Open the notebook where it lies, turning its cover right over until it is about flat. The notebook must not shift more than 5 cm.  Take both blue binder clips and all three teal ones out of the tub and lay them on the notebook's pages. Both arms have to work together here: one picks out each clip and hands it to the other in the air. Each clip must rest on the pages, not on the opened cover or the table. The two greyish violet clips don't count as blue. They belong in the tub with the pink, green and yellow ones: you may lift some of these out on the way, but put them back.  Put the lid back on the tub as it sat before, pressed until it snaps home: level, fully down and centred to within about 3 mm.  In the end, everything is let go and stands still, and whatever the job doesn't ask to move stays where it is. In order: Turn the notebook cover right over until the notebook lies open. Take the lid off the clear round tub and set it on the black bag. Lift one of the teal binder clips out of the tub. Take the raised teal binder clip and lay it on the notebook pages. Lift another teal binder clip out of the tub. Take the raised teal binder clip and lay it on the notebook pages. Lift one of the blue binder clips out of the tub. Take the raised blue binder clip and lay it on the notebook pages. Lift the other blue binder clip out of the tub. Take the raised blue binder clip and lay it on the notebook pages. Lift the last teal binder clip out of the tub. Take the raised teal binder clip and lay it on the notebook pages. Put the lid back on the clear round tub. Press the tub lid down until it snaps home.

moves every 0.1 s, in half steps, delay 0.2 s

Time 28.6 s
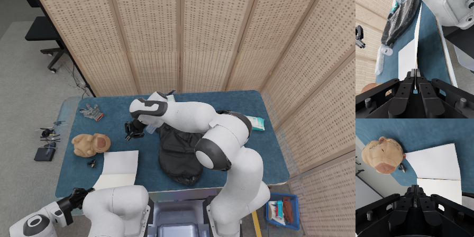C560 R428742360438569463577546456001e537637310 L385763296566552555497575433002e423658208

L473486528486518500498
L469496525493520500498
L465500520498522499498
L467508507507522497498
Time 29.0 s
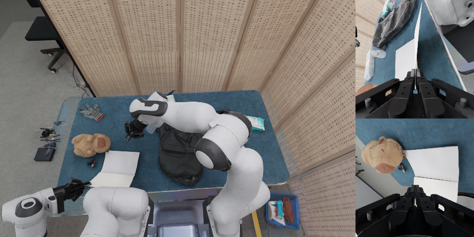C560 R428742360438569463577546456001e537637310 L379760303571557540487568428002e411656214

L469510504510522495498
L472516499514516493498
L473520494517514492498
L476520489517512492498
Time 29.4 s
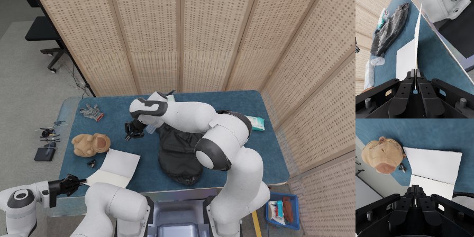C560 R428742360438569463577546456001e537637310 L373761305579553533478573435002e398662216

L483518489514510493498
L487514494510508495498e480556483
L493508496507504497498e494546480
L493508496507502497498
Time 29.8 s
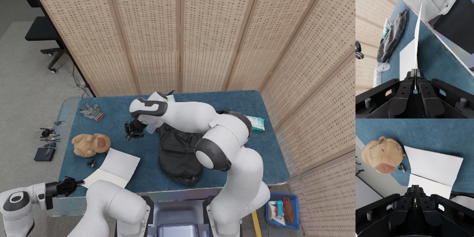C560 R428742360438569463577546456001e537637310 L370765304583545532477581446002e392671215

L493510493507502497498
L491512492508504495498
L490514493509506494498e488558485
L493512496508504495498e495558482
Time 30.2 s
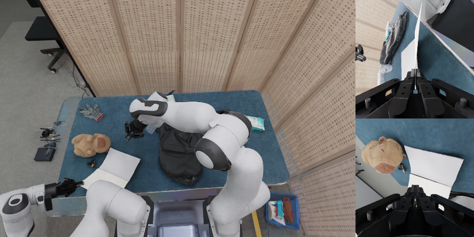C560 R428742360438569463577546456001e537637310 L368766303585541533478584451002e390679212

L495506497
L500500496
L500498496
hold
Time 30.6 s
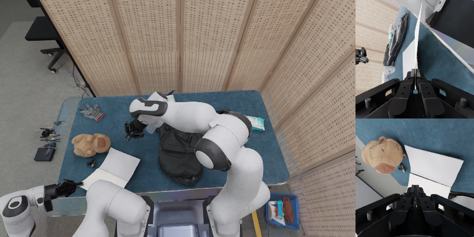C560 R428742360438569463577546456001e537637310 L367768302586538534479587455002e389685211

hold
hold
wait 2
R531498503500510493499 L500500500500500500538
R562496504499522487499 L500500500500500500538
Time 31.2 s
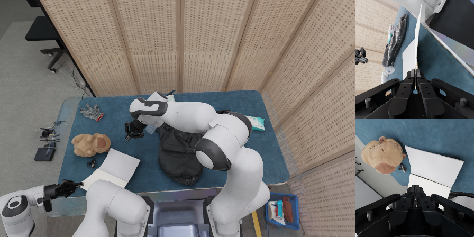C560 R428742360438569463577546456001e538636308 L367768302586539533479586454002e389684211

R562494500499518487499 L500500500500500500535
R554494497499518487499 L494512494510500495527e504552483
R554498504498522484499 L492526487524500489518e502588478
R557498504500520486499 L489530483522498488510
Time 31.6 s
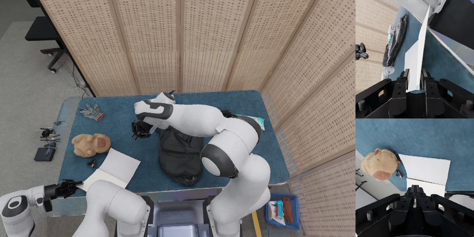C560 R439741360440574470574538444001e542632302 L367768302587537534479588456030e389688210

R553494499499518487499 L469506478508500495500
R554498504497520486499 L444472476e486510510
R557500504497518486499 L438464479e482512512
R561494501497520486499 L473468497493496507500
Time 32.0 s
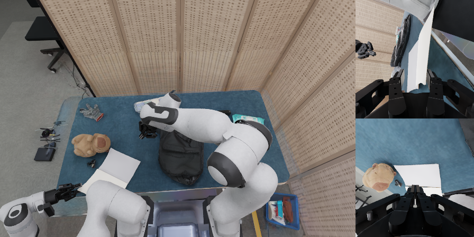C560 R452741361444580479568529433001e546628294 L361769298588530537483592465040e389698208

R561494501498524484499 L504466512484492514500
R554496502500518486499 L513458513484494518500
R555496500499518487499 L513456513484494518500
R560496503497522486499 L515458521482490517500e538454486
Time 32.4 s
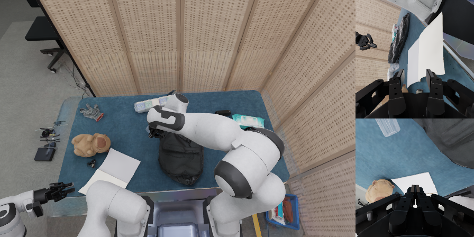C560 R463740362449585485560523424001e550626287 L358763298585538537479588458040e390695207

R557496504499518487499 L522462521485492516500e535462487
R555494500497518486499 L523460520482494517500
R558494502496522483499 L523462524481492519500
R558496502497518486499 L521464526485494516500
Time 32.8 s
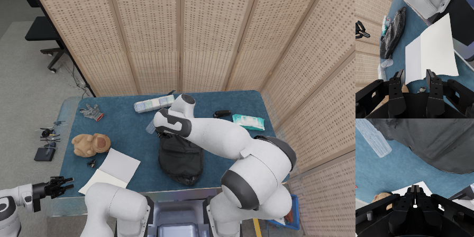C560 R475739363457590491549515414001e554624279 L361754302577553536472579445040e398684205

R555494500499518487499 L530466527483494515500
R558496502498522484499 L533466531483490515500
R556496503500518486499 L533468533485494516500
R552494500499516487499 L537472536484494518500
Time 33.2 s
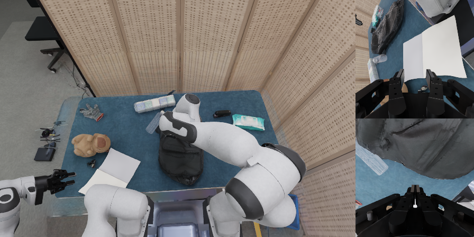C560 R489739364466594496536509407001e556624273 L366746308568566532466567434040e404674205

R554496502497520486499 L537474538483492515500
R558496502497520486499 L542474542484494514500
R555494500497520486499 L542476542484494514500
R552494500497520486499 L538476541486492515500
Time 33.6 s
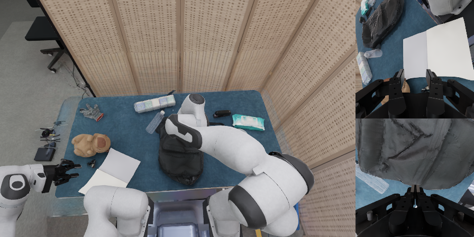C560 R500738364475597499523505403001e558624268 L375740316559577525462554425040e409667207

R551496502497518486499 L540478538486494515500
R531496501498510492499 L526488522492496509500
R522498500499508494499 L515492517494496506500
R522498500499508494499 L515490517494496506500
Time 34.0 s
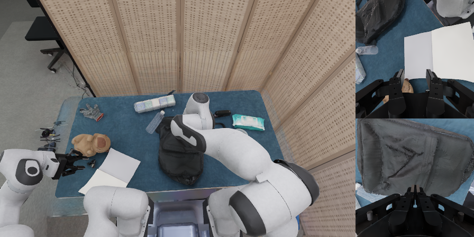C560 R510737365483599500511502401001e558624264 L382736324550584520460543419040e411661210

R529498500499508494499 L522488521493498507500
R522498500499508494499 L519492519494498506500
R514498500499506494499 L511496512496498502500
R513498499 L510496511496498502500
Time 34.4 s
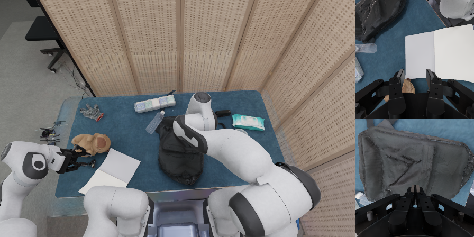C560 R515737365487599501505501400001e558624262 L385733327547587517460538416040e412658212

R512498500499504497499 L511496512495498504500
R513498499499504497499 L511494512
R513498499499504497499 L511494512496500502500
R507498500 L507498507
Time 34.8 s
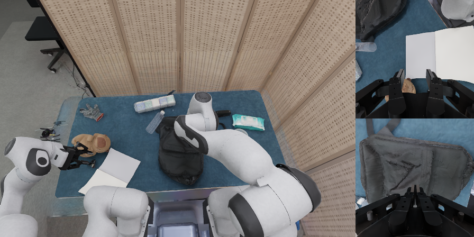C560 R518737365490599501502501400001e557624261 L387732329544588516460535415040e412656213

R504498500 L506500506
hold
hold
hold
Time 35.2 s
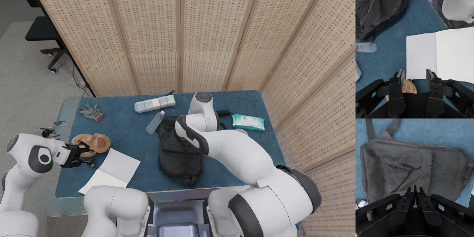C560 R519737365491600501501501400001e557624261 L387732330544589515460534415040e412655214

R519500500497508493531 L528502511498498503460
R540500500498516489531 L556502520496496507460
R551498502497520486527 L576502526494498506463
R531498501500512493518 L545500515498498503472
R526502500498512499509 L538498515498498503481
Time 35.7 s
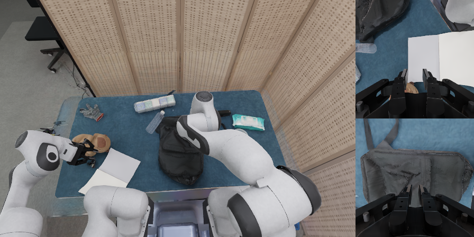C560 R526737365497600500491500400022e557625261 L397732333541590512460530413019e412654214

R535504501496516502500 L552500519497498505490
R549504501495520504500 L576502526494498506500
R529500502497512505500 L548502517
R524500499497512505500 L539498513496498502500
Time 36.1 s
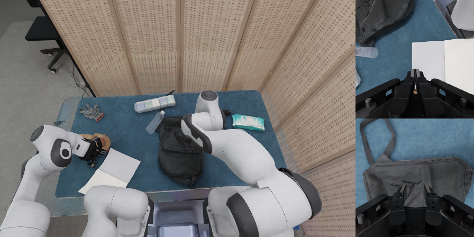C560 R534737365497600498479497402031e556625260 L408732337538592510461526412001e413653215

R530504498495516508500 L548500517496498502499
R546506499493520510500 L574502526494498506499
R528504501497512508500 L549502520
R522504500496510507500 L541500517498498503499
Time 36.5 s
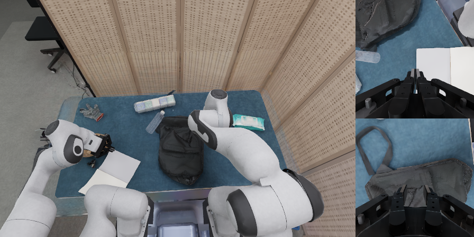C560 R541738365491600495468493406031e557624261 L419732341536593508462522410001e411652217

R526506500495516508500 L548498517498498503499
R544510502493520510500 L573502523494500506499
R528506504497512508500 L547502519495500504499
R521506501497510508500 L540500519495498504499
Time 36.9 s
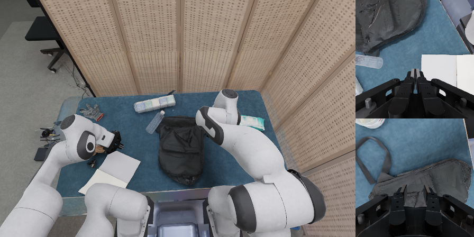C560 R548739365486599493458488410031e558624262 L430733344533594506462519410001e409648222

R528506501495516508500 L547498519495496504499
R544510502493520510500 L575502525494498506499
R527506503496512507500 L549502520
R519504503497512508500 L541498517498498503499
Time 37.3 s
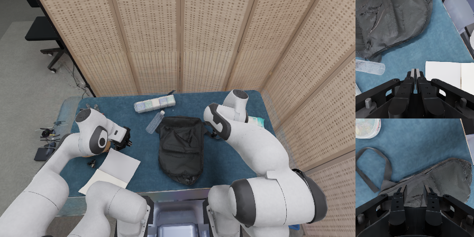C560 R555741365480598492449483416031e559624264 L441733348530595502463514408001e407643230

R527506503495518508500 L547498519498498503499
R544510502495520511500 L573502523494498506499
R528508504496510507500 L549502520495498504499
R521504504497510508500 L540498519496498502499
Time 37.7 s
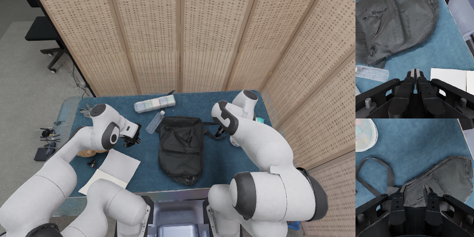C560 R561742365473596492440477423031e560624266 L452733352527596500464511408001e406638239

R527506503495518508500 L548498517496498502499
R544510502493520510500 L573504523494500506499
R528506504496512507500 L551502521497500505499
R520504506498512506500 L541500517498498503499
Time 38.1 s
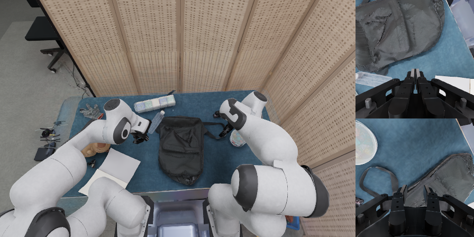C560 R568744365468594492433471431031e562623270 L463733355524597497464507407001e409633249

R527506503497516508500 L548500514496496502499
R545510501493520510500 L572504521494498506499
R529508502496512507500 L550504518495500504499
R522504507497512508500 L541502517496498502499
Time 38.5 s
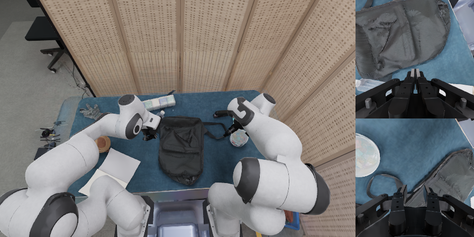C560 R574745365462592494427466440031e564623273 L474734359521598495465503406001e414628259

R526506505496516509500 L548500514
R544510502495520511500 L573506519496500502499
R531508503496512507500 L552506515
R523504505496510507500 L542504516
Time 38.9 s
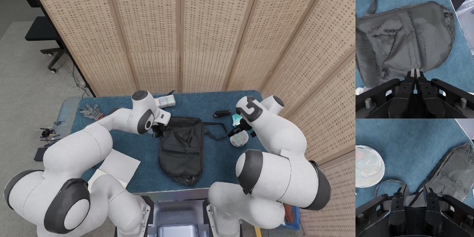C560 R581747366456590496423460450031e566624277 L485735362520598493466500406001e420626268

R528506504495516508500 L550502515499498494499
R546510503495520511500 L575508517
R529508502498512506500 L551510514
R520504506498512506500 L543506514499500497499
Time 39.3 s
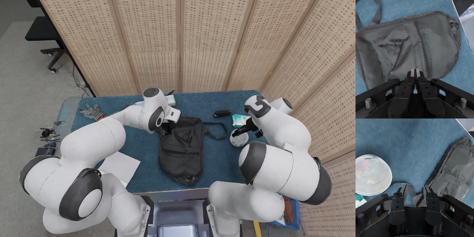C560 R588748366451587498420454461031e569624281 L496736365522597492466499406001e427624275

R527504506495518508500 L551504514497500493499
R546510503493520510500 L573510516497502493499
R531508503496512507500 L551510514
R523504508498512506500 L545506512
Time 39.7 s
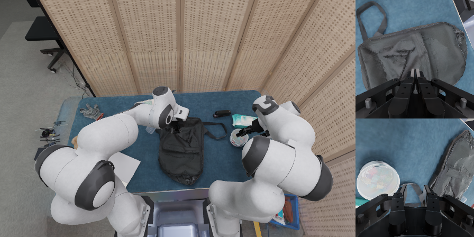C560 R595749366447585501419449472031e572625285 L507738368524597490466499406001e435624281

R528504504497516508500 L550506511499500497499
R547510502495520511500 L574512515498500496499
R529508502496512507500 L552512512
R523506508496512507500 L543506514499500497499
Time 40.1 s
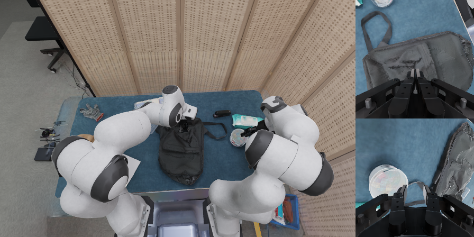C560 R601751366443582505419444483031e575626289 L519739370526596490466499406001e443625286

R529504507496516507500 L552504512499500494499
R547510502495520511500 L574512515
R531508501497512508500 L550512511
R524506506497512508500 L545506512499500497499
